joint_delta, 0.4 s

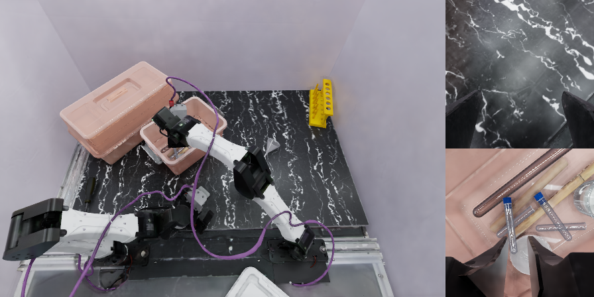R joints 51 140 134 -50 21 40, 397 124 96, 60 16 -78, 12 -99 -11, 22. L joints -77 69 21 13 -30 -17, 141 29 57, 64 -58 -50, -69 -73 -4, 91. Camera -153 -28 897, 54 -3 -84, -2 -100 2

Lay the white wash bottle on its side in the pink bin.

R497401487472558461501 L419638508721322462501
